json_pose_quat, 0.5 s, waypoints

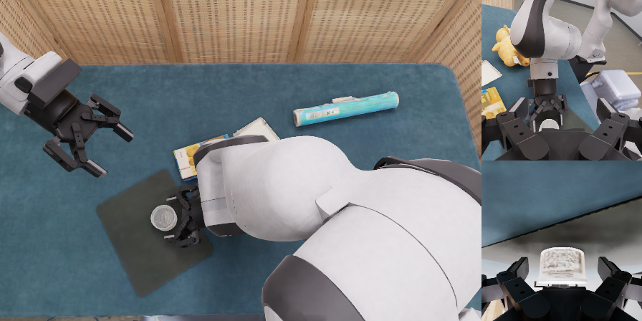R 333 163 23, -4 80 -60, -100 -6 -1, 85. L 395 219 290, -42 -72 -55, -91 28 32, 85. Camera 167 -16 874, 36 1 -93, 4 -100 1
{"right": {"position": [0.333, 0.163, 0.023], "rotation": [0.309, -0.651, 0.614, 0.323], "gripper": 0.085}, "left": {"position": [0.395, 0.219, 0.290], "rotation": [0.447, 0.581, -0.663, 0.152], "gripper": 0.085}}

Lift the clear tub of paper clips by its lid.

{"right": {"position": [0.334, 0.163, 0.023], "rotation": [0.307, -0.649, 0.617, 0.322], "gripper": 0.041}, "left": {"position": [0.399, 0.221, 0.288], "rotation": [0.462, 0.573, -0.654, 0.175]}}
